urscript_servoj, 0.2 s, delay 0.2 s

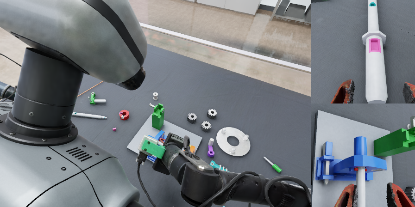R joints 9 134 -13 -75 -83 13, 250 -77 183, 46 61 -64, 83 -3 56, 21. L joints 19 92 -100 -93 59 147, 219 522 50, 33 -78 -53, -93 -37 -3, 35. Camera 4 -197 696, 57 33 -76, 50 -87 0
servoj([0.1490, 2.3389, -0.2241, -1.3042, -1.4461, 0.2291]) # right
rq_move(193) # right
servoj([0.3235, 1.6086, -1.7539, -1.6169, 1.0331, 2.5699]) # left
rq_move(149) # left

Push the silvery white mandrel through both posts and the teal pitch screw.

servoj([0.3163, 1.6464, -1.7191, -1.6088, 0.9650, 2.5342]) # left
rq_move(147) # left
